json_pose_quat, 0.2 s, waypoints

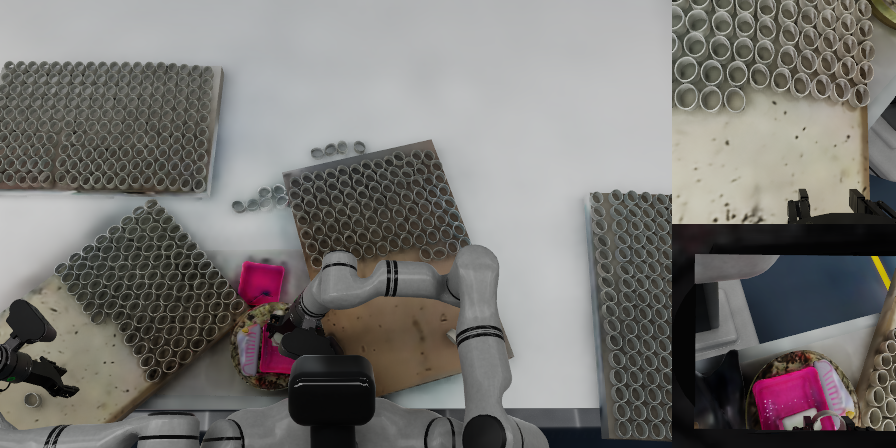R 220 112 151, -11 38 -92, 32 89 32, 34. L 138 558 128, -5 -17 -98, -73 -67 15, 46. Camera -16 -12 1341, 38 1 -93, -1 -100 -1
{"right": {"position": [0.220, 0.112, 0.151], "rotation": [0.086, -0.151, -0.968, -0.181], "gripper": 0.034}, "left": {"position": [0.138, 0.558, 0.128], "rotation": [0.089, 0.913, -0.397, 0.013], "gripper": 0.046}}

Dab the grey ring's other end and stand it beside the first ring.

{"right": {"position": [0.224, 0.107, 0.158], "rotation": [0.100, -0.145, -0.942, -0.286], "gripper": 0.027}, "left": {"position": [0.150, 0.499, 0.140], "rotation": [0.159, 0.891, -0.420, 0.066], "gripper": 0.047}}
